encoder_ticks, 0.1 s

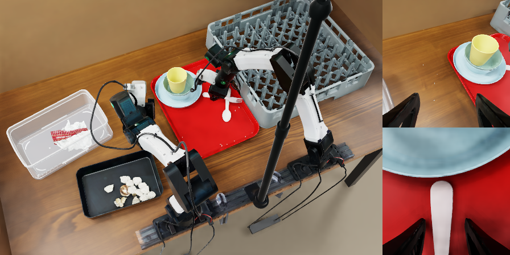R joints 21 125 87 -37 -7 -29, 417 -57 19, 17 21 -96, 78 -63 0, 39. L joints 14 73 46 -11 31 22, 372 244 210, 78 -36 -51, -41 -91 1, 59. Camera -374 388 1282, 47 -20 -86, -41 -91 0
2290,3468,3033,1624,1972,1720,39,2208,2877,2575,1921,2402,2301,59

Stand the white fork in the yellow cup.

2296,3481,3025,1635,1978,1729,0,2208,2877,2575,1921,2402,2301,60
